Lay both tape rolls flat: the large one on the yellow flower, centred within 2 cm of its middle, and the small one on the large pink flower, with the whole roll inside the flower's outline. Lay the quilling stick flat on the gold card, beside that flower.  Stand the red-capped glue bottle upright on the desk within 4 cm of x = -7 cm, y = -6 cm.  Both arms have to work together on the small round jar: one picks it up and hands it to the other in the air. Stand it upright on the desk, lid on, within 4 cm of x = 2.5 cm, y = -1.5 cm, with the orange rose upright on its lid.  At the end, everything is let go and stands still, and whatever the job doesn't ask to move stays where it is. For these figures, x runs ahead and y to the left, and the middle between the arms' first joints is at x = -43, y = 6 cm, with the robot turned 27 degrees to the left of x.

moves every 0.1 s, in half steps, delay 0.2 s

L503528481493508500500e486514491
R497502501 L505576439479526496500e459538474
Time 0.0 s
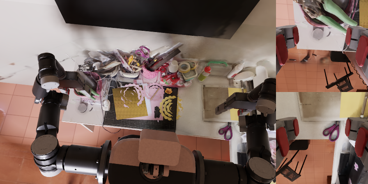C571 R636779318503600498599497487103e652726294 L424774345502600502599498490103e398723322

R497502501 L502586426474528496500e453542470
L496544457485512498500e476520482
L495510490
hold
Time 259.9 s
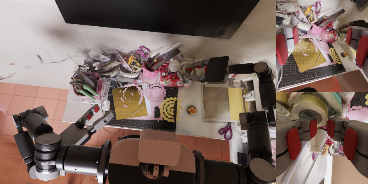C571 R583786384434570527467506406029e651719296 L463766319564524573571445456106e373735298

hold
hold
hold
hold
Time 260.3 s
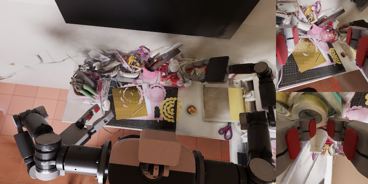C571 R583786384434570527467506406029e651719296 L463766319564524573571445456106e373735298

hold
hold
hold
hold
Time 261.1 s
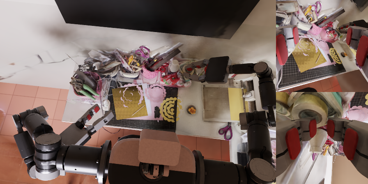C571 R583786384434570527467506406028e651719296 L463766319564524573571445456106e373735298

hold
hold
hold
hold
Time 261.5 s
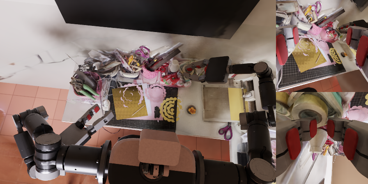C571 R583786384434570527467506406029e651719296 L463766319564524573571445456106e373735298

hold
hold
hold
hold
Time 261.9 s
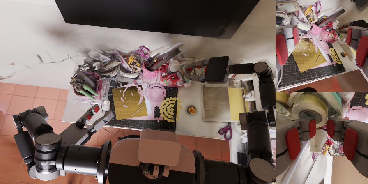C571 R583786384434570527467506406029e651719296 L463766319564524573571445456106e373735298

hold
hold
hold
hold
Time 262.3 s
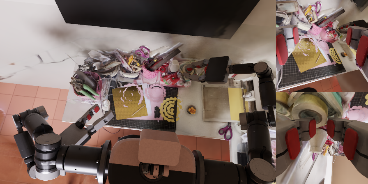C571 R583786384434570527467506406028e651719296 L463766319564524573571445456106e373735298

hold
hold
hold
hold
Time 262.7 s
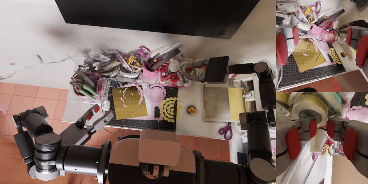C571 R583786384434570527467506406028e651719296 L463766319564524573571445456106e373735298

hold
hold
hold
hold
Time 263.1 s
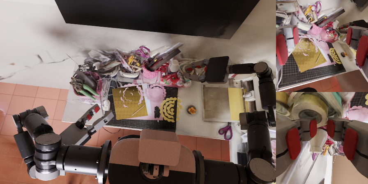C571 R583786384434570527467506406029e651719296 L463766319564524573571445456106e373735298

hold
hold
hold
hold
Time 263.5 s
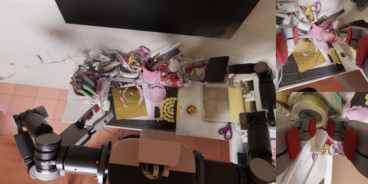C571 R583786384434570527467506406029e651719296 L463766319564524573571445456106e373735298

hold
hold
hold
hold
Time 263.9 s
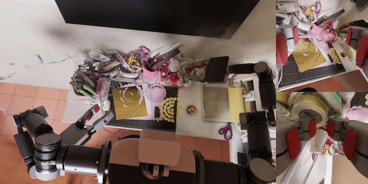C571 R583786384434570527467506406028e651719296 L463766319564524573571445456106e373735298

hold
hold
hold
hold
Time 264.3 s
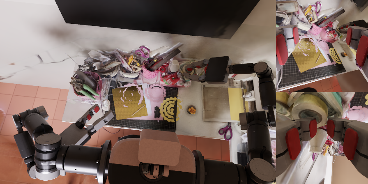C571 R583786384434570527467506406029e651719296 L463766319564524573571445456106e373735298

hold
hold
hold
hold
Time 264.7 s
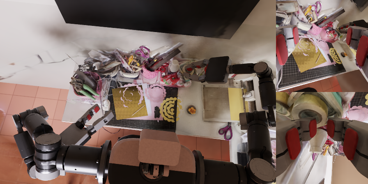C571 R583786384434570527467506406029e651719296 L463766319564524573571445456106e373735298

hold
hold
hold
hold
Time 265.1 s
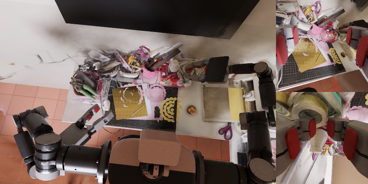C571 R583786384434570527467506406029e651719296 L463766319564524573571445456106e373735298

hold
hold
hold
hold
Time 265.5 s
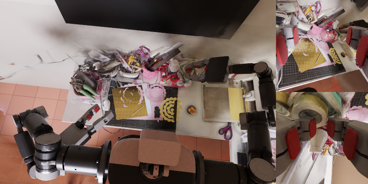C571 R583786384434570527467506406028e651719296 L463766319564524573571445456106e373735298

hold
hold
hold
hold
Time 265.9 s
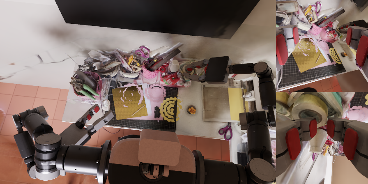C571 R583786384434570527467506406029e651719296 L463766319564524573571445456106e373735298

hold
hold
hold
hold
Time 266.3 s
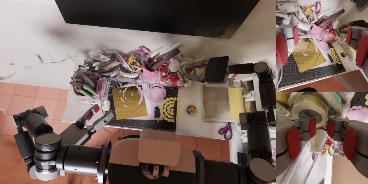C571 R583786384434570527467506406029e651719296 L463766319564524573571445456106e373735298

hold
hold
hold
hold
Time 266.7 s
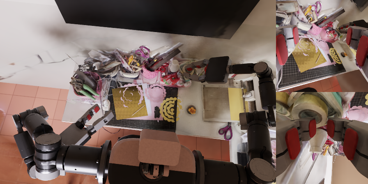C571 R583786384434570527467506406028e651719296 L463766319564524573571445456106e373735298

hold
hold
hold
hold
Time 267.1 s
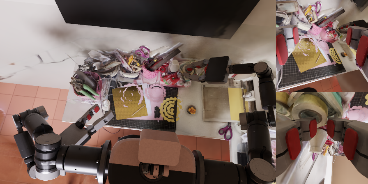C571 R583786384434570527467506406029e651719296 L463766319564524573571445456106e373735298

hold
R499502497
R500502496
hold
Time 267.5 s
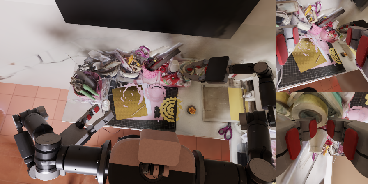C571 R583786384434570527468506406029e651719296 L463766319564524573571445456106e373735298

R499502497
R498500496
hold
R501502498500500500493
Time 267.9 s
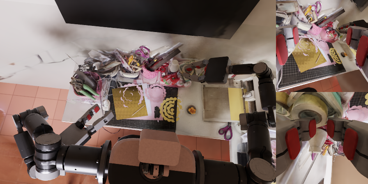C571 R583786384434570528468507406028e651720296 L463766319564524573571445456106e373735298

R499502497500500500494
hold
hold
R501500498500500500491
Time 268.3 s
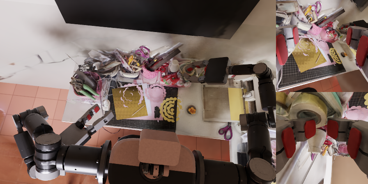C571 R583786383434570528468507406021e652721295 L463766319564524573571445456106e373735298

R499500497500500500492
hold
R500500500500502500507
hold
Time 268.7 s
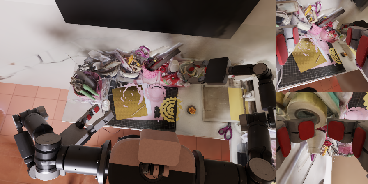C571 R583786383434570528468507406014e652721295 L463766319564524573571445456106e373735298

hold
hold
hold
hold
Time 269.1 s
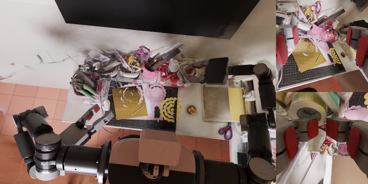C571 R582786383434570528467507406013e652722295 L463766319564524573571445456106e373735298

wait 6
R501500498500500500505
R501500498500500500505
R500500500500500500506
R497500501500500500506
R496498502
R498500503
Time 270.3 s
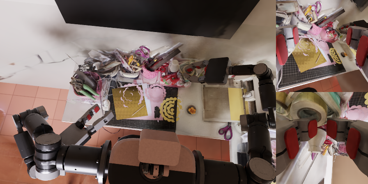C571 R583786383434570528467507406021e652722295 L463766319564524573571445456106e373735298

hold
R497500501
R496500502
R498500503
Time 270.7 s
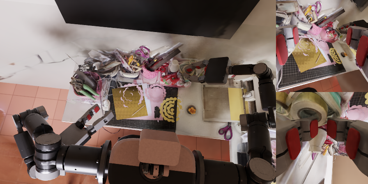C571 R583786384434570528467507406020e652721295 L463766319564524573571445456106e373735298

R498500503
R498500503
hold
hold
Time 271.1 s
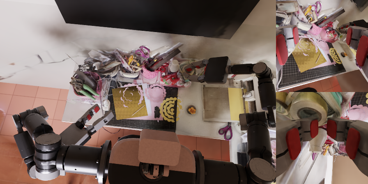C571 R582786384434570528467507406020e651720296 L463766319564524573571445456106e373735298

hold
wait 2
R499498502
R499494502
R500490500500500500506
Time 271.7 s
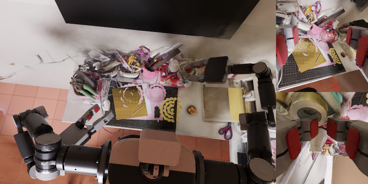C571 R582786384435570528467507406020e651720296 L463766319564524573571445456106e373735298

R501486498500500500507
R504480498500500500506
R507474500
R506480502
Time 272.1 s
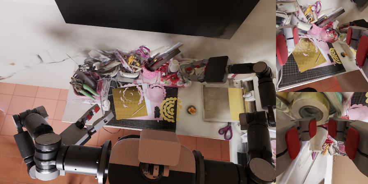C571 R582784384435570528467506406030e651719296 L463766319564524573571445456106e373735298

R507480500500500500505
R509476496
R510478499
R504490500500500500505
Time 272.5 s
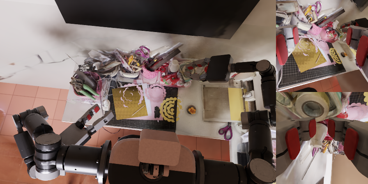C571 R584780384435571527468507406022e652717296 L463766319564524573571445456106e373735298

hold
hold
R500498500500500500505
hold
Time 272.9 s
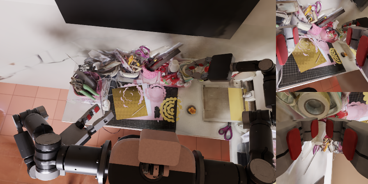C571 R585778384435571528467507406031e652715296 L463766319564524573571445456106e373735298

hold
R500500500500500500505
hold
hold
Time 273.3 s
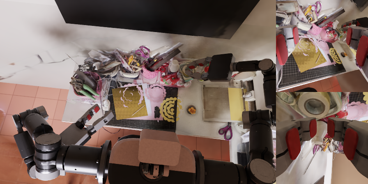C571 R585778384435571528467507406031e652715296 L463766319564524573571445456106e373735298

R500500500500500500505
hold
hold
R500500500500500500505
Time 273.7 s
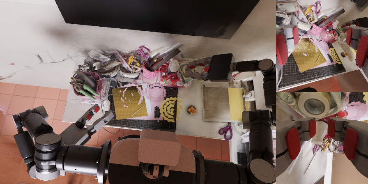C571 R585778384435571528467507406024e652715296 L463766319564524573571445456106e373735298

hold
hold
R500500500500500500505
hold
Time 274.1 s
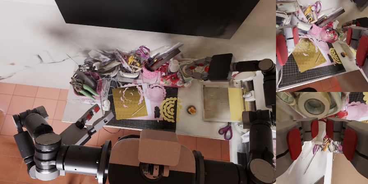C571 R585778384435571528467507406031e652715296 L463766319564524573571445456106e373735298

hold
R500500500500500500505
hold
hold
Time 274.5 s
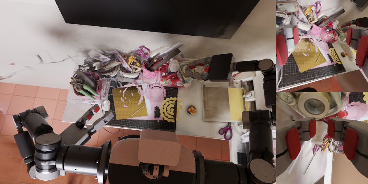C571 R585778384435571528467507406031e652715296 L463766319564524573571445456106e373735298

R500500500500500500505
hold
hold
R500500500500500500506
